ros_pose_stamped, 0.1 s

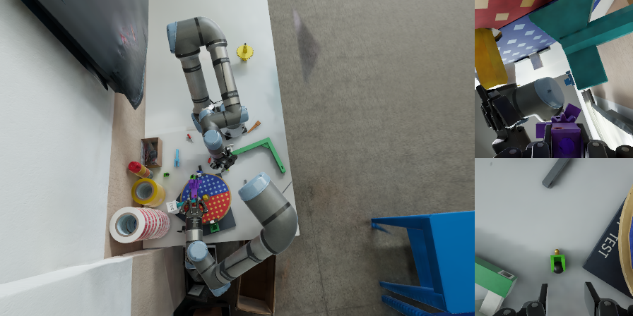R 150 -91 109, -4 13 -99, 90 44 2, 40. L 346 20 208, -33 -93 -18, 87 -38 32, 27. Camera 219 244 1429, -11 -24 -96, -91 42 0
right_pose: {position: {x: 0.1504, y: -0.0906, z: 0.1088}, orientation: {x: -0.529, y: -0.846, z: -0.043, w: 0.052}}
right_gripper: {position: 0.0398}
left_pose: {position: {x: 0.3462, y: 0.0197, z: 0.2081}, orientation: {x: 0.692, y: 0.330, z: -0.456, w: 0.451}}
left_gripper: {position: 0.0272}

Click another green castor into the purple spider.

right_pose: {position: {x: 0.1485, y: -0.0905, z: 0.1036}, orientation: {x: -0.526, y: -0.848, z: -0.040, w: 0.050}}
right_gripper: {position: 0.0399}
left_pose: {position: {x: 0.3462, y: 0.0197, z: 0.2081}, orientation: {x: 0.692, y: 0.329, z: -0.456, w: 0.451}}
left_gripper: {position: 0.0001}
